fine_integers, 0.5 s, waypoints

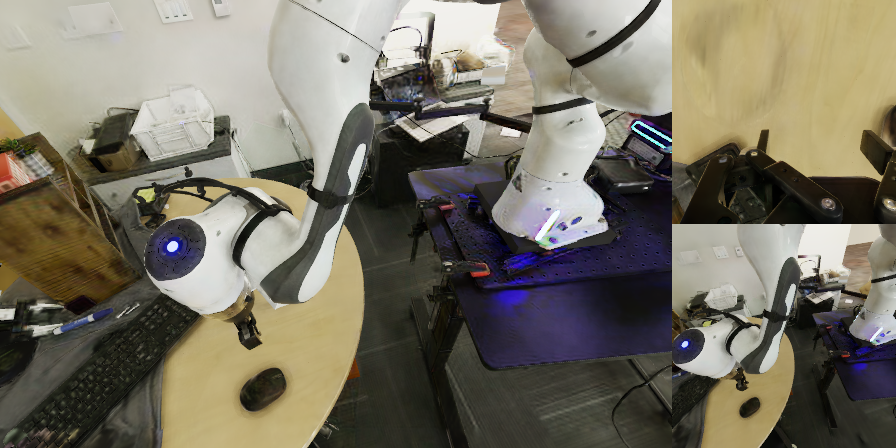R 637 135 106, 9 -29 -95, -35 89 -31, 88. Camera 428 460 661, 1 -71 -70, -99 8 -10
63724,13508,10646,-5658,30168,-4814,8783

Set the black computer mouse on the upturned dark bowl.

62598,23444,10422,-6913,30653,-592,8818
